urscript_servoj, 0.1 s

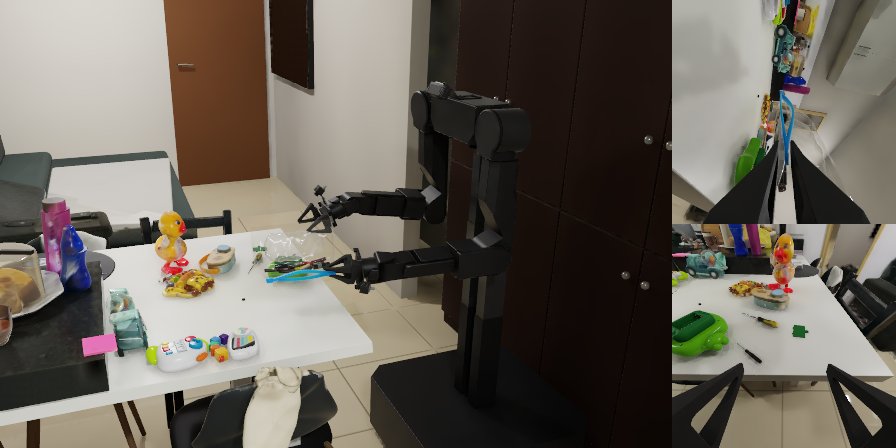R joints 5 6 -1 -104 -5 -1 31, 439 -238 82, 93 -1 -37, -1 -100 1, 99. L joints 2 0 -5 87 101 0 -7, 494 138 85, 98 -20 0, 4 18 98, 13. Camera 1034 1684 820, -32 -88 -34, -94 34 0
servoj([0.0860, 0.1022, -0.0189, -1.8206, -0.0942, -0.0088, 0.5420]) # right
rq_move(3) # right
servoj([0.0322, 0.0013, -0.0837, 1.5226, 1.7541, 0.0037, -0.1152]) # left
rq_move(222) # left

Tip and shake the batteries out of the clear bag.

servoj([0.0306, 0.0324, -0.0519, 1.4822, 1.8455, -0.0213, -0.1461]) # left
rq_move(255) # left
